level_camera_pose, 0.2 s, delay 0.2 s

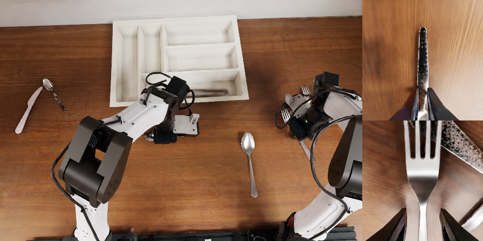R 361 883 306, 0 100 -1, 91 1 41, 36. L -50 882 298, 0 100 0, 7 0 -100, 11. Camera 898, 0 93 37, 100 0 0
R590721327500600499591501541036 L488721325500600500507500400011

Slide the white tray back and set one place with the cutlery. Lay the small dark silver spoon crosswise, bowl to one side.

R590721326499600499591501541037 L488720325500600500505500400000
